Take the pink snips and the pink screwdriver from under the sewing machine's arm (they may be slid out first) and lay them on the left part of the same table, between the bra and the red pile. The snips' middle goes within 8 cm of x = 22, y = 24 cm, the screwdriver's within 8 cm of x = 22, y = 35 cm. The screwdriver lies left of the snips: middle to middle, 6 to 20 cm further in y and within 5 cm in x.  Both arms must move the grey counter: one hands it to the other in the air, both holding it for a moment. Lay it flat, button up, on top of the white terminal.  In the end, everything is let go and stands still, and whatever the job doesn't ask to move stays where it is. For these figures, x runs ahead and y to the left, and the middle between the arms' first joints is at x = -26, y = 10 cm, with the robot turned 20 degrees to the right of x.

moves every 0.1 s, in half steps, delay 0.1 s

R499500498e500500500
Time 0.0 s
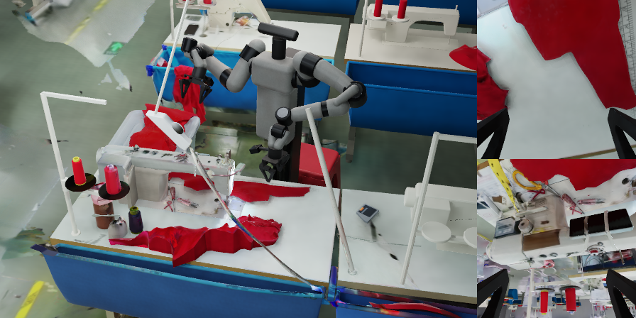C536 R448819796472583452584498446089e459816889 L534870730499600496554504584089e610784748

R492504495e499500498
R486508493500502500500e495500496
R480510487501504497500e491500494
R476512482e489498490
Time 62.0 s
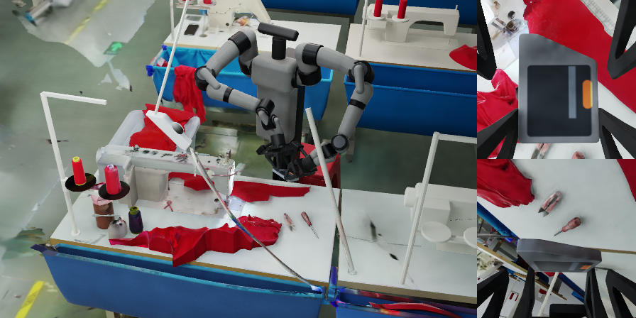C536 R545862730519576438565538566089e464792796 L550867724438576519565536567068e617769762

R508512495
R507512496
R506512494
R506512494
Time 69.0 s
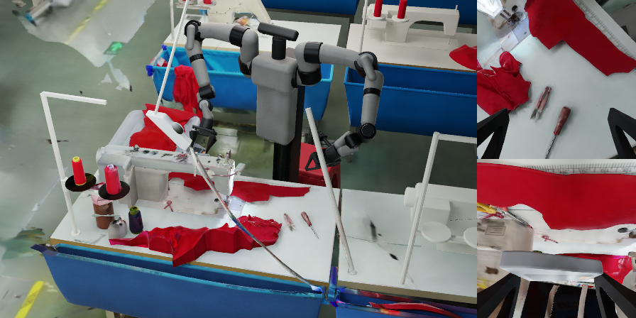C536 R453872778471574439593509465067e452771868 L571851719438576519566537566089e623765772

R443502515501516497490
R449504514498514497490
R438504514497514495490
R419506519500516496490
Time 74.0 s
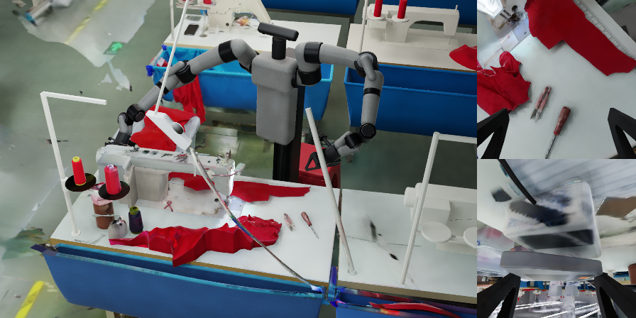C536 R358889780458575450577500436067e441806836 L571851719438576519566537566089e623765772

R503526498
R506518494
R505508492
R502502496
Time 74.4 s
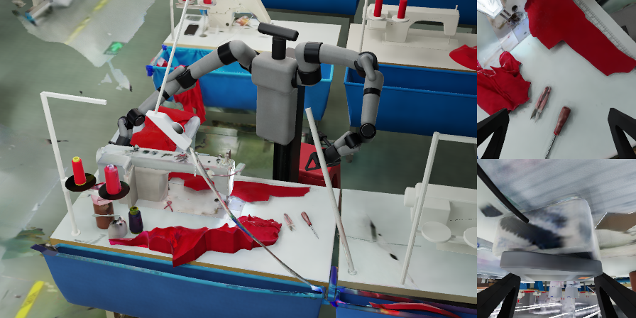C536 R358893779458576450577500436067e441811833 L571851719438576519566537566089e623765772

R500502500500502500524e498502508
R500502500500502500524
R501502502500500500522
R497500507500502500505
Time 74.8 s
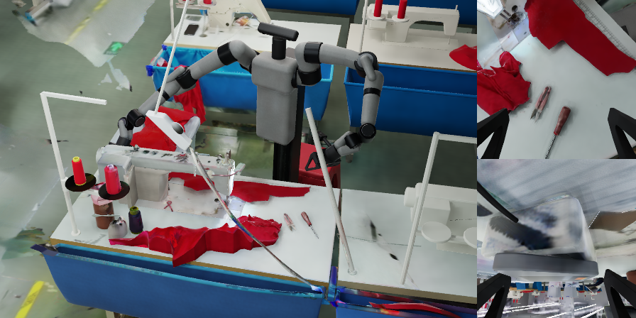C536 R359894778459576450577499436087e441811833 L571851719438576519566537566089e623765772

R498500504
hold
hold
R505492504
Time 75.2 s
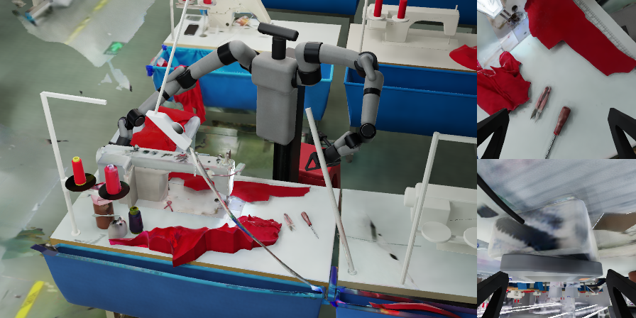C536 R358894779458576450577500436089e441811834 L571851719438576519566537566089e623765772

R506482510
R510460522
R512442530
R517420541
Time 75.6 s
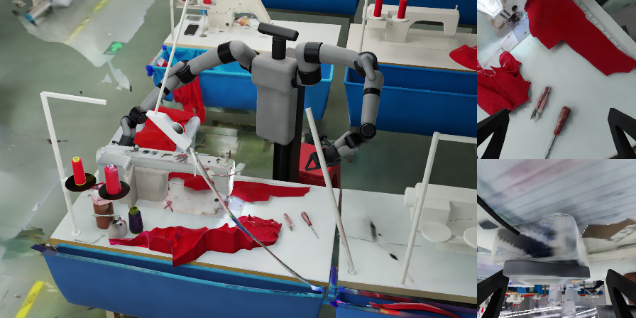C536 R363893782461578451577498436089e440805842 L571851719438576519566537566089e623765772

R517410553e503414593
R513424546e507432574
R508446538
R502476522
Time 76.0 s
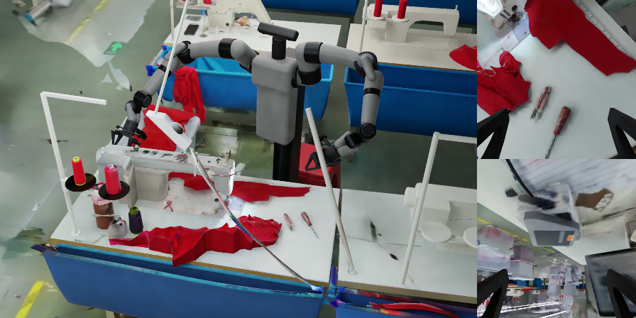C536 R367877789459576450577499436089e440792856 L571851719438576519566537566089e623765772

R505492504
R498494497
R498496494
R498496494
R500498496
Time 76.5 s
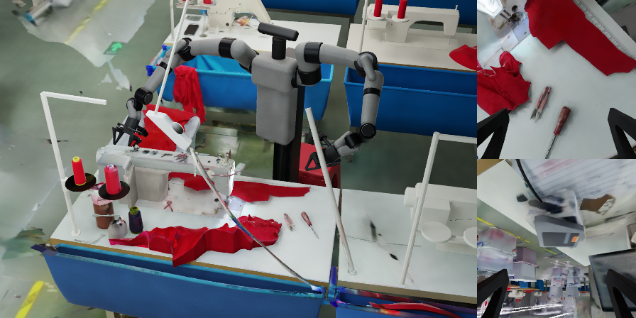C536 R368877791459577451576500435089e441789859 L571851719438576519566537566089e623765772

hold
hold
hold
hold
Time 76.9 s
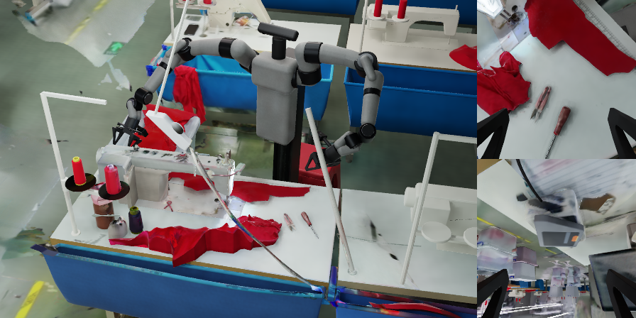C536 R368877791459577451576500435089e441789859 L571851719438576519566537566089e623765772

hold
hold
hold
hold
